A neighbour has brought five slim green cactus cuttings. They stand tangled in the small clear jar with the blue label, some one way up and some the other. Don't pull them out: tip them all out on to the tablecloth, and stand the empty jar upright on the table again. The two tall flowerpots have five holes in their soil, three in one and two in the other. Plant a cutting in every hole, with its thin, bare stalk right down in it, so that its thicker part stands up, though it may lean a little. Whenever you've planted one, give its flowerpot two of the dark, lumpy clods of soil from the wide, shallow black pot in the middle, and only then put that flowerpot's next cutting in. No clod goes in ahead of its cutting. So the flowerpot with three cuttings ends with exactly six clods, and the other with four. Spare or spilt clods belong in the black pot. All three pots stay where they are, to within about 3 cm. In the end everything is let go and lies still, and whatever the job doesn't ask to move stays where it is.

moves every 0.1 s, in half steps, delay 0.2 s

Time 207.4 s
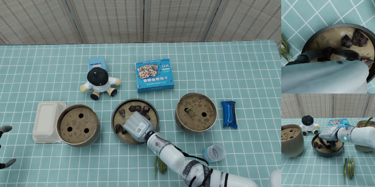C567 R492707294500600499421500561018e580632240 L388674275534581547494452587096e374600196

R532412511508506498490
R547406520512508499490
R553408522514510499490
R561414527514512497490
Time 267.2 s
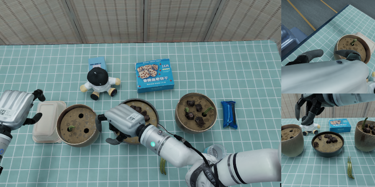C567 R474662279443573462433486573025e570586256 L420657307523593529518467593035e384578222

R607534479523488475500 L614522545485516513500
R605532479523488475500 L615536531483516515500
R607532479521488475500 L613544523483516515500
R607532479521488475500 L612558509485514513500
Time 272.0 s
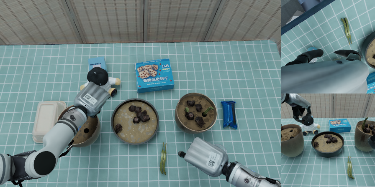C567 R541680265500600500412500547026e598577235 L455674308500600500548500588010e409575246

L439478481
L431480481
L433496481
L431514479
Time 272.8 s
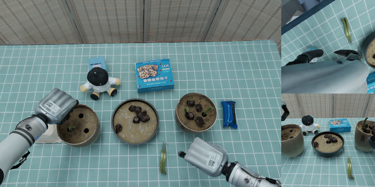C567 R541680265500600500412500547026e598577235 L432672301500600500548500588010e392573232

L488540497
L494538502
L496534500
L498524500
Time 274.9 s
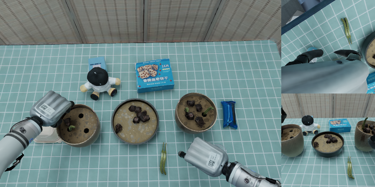C567 R541680265500600500412500547026e598577235 L429674300500600500548500588025e392571231

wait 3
L518464499500490500500
L534430498500480500500
L558424503502468500500
L568440501502458502500
L586484494500452500517
L590518494500448500517
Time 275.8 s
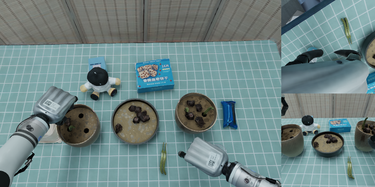C567 R541680265500600500412500547026e598577235 L440661300500600500529500596025e407565238

L591556488498452502510
L584572492500454502500
L575588487498458500500
L568592491498462500500
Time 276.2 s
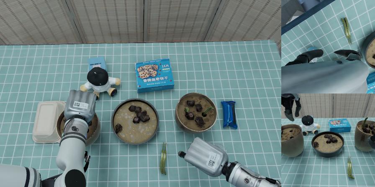C567 R541680265500600500412500547026e598577235 L455668299500600500497500600038e432571252

L560596491498468500500
L558596491500470500500
L540578492500478502500
L528560491498486500500
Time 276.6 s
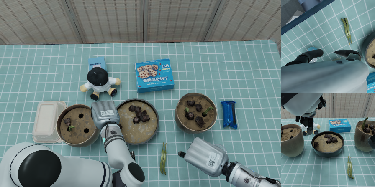C567 R541680265500600500412500547026e598577235 L470689299500600500469500595038e456594254

L512530497498494500500
L506510498
hold
hold
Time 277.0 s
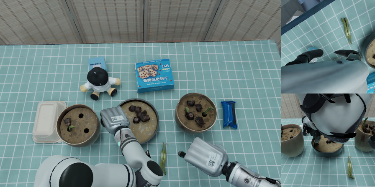C567 R541680265500600500412500547026e598577235 L474696297500600499463500593038e464604251

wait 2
L502522500
L502544498
L500548496
L498536498
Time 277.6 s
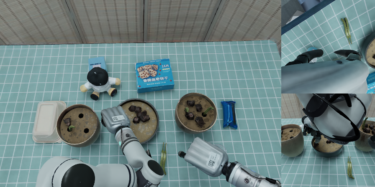C567 R541680265500600500412500547026e598577235 L474700297500600499463500593038e464606250

L498522502
L496518500
L496514500502500500489
L496514500500500500489
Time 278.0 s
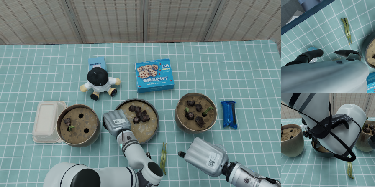C567 R541680265500600500412500547026e598577235 L474706297500600499463501593038e465612248

L498508502500498500466
L496502502500498500471
L496500500500500500490
L496500500500500500494
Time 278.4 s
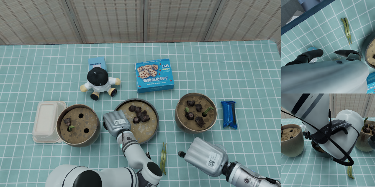C567 R541680265500600500412500547026e598577235 L474707297500600499463501593011e465613248

L496500500500498500494
L496500500502498500494
L494474500
L494448500
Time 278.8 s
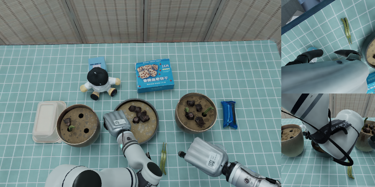C567 R541680265500600500412500547026e598577235 L474707297500600500463500593011e465611249

L488414501500496502495
L488398497498496502495e481414523
L472394495498490502495e475412519
L460398490496486504495
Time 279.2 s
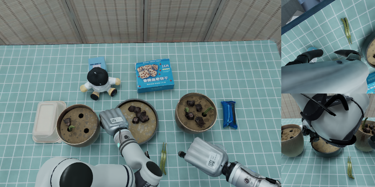C567 R541680265500600500412500547026e598577235 L471693296499600499461501592010e461602252

L447406486494482506495
L441412483492482506495
L431420481492478508495
L425424479492476508495
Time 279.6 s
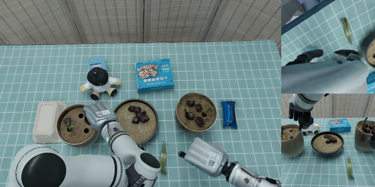C567 R541680265500600500412500547026e598577235 L461673293495600494451503587010e455587254

L419434476490474508495
L415442476490474508495
L427476479492476506495
L439504481492480506495
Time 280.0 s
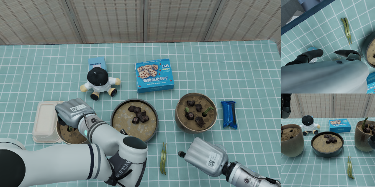C567 R541680265500600500412500547026e598577235 L444660289491599486436505576010e447579255

L459548486494486504495
L470578493496492504495
L488578495
L496560500
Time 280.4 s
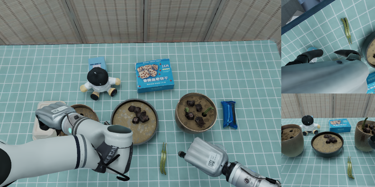C567 R541680265500600500412500547026e598577235 L434667286489597480427506568010e443581256

L502530502
L502510502
L502500504
L502500504
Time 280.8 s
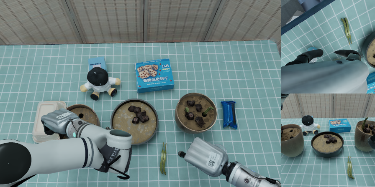C567 R541680265500600500412500547026e598577235 L433675285489597479427506568010e444588257

L502500504
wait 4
L500522500
L500542500
L500540496
L500526498
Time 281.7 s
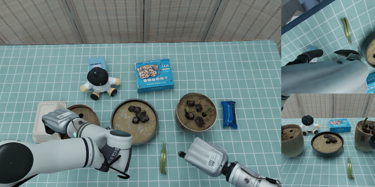C567 R541680265500600500412500547026e598577235 L433677286489597480427506568010e444589257

L498512500500498500525
L500506498500498500525
L500502498500500500515
L500502498498500500505
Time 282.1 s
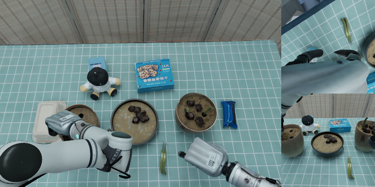C567 R541680265500600500412500547026e598577235 L433682286489597480427506568017e445593257

hold
hold
hold
L500484498
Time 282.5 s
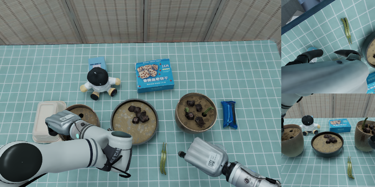C567 R541680265500600500412500547026e598577235 L433682286490597480427506568024e445592257

L500466498
L500444502
L502434502
L502456502
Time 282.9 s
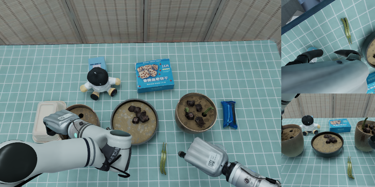C567 R541680265500600500412500547026e598577235 L433676286490597479427507568024e444589257

L502484500
hold
hold
hold
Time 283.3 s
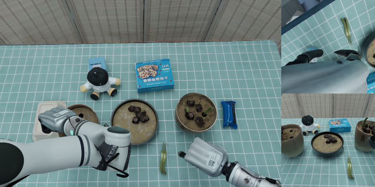C567 R541680265500600500412500547026e598577235 L433671286490597479427506568024e442584256

R480526499498492500490 L479488517504518496500
R460554496498482498490 L454478534506536492500
R446572492498474496500 L434482547510544490500
R440578491498472496500 L432494551513548489500
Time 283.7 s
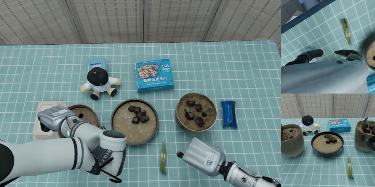C567 R537686265501600499409501541022e596582238 L429668289489598482436507577024e434580255

R442578493498474496500 L430504551511550486500
R444576494498476496500 L428508551511550486500
R460562494498482498500 L430510547509548488500
R470546495500486498500 L432512543508548490500
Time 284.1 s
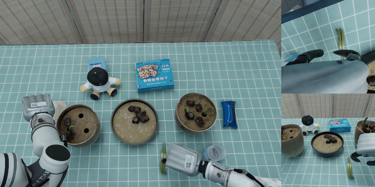C567 R528699264504600499404504527022e592593245 L418668298493599492464505593024e414573248

R486524499502492498500 L446510534506538492500
R494506500 L455508522504528494500
L481504511502516496500
L490502502
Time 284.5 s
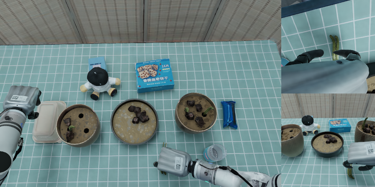C567 R523707263506600499402506519022e587601249 L405670307500600500495500600024e395571235

hold
hold
hold
R498520500
